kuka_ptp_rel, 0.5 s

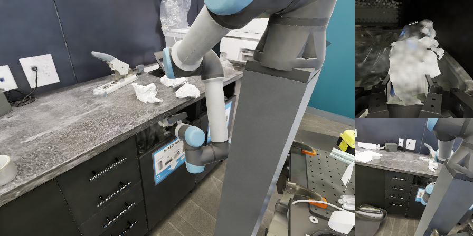R joints -208 35 79 -271 -86 -10, 474 -78 -145, 85 -37 -39, -35 -93 12, 43. Camera -123 526 422, 57 -63 -52, -74 -67 0

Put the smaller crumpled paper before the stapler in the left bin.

PTP_REL {A1 -0.09, A2 0.02, A3 0.41, A4 -0.42, A5 0.06, A6 -0.03}
GRIP(84.8)
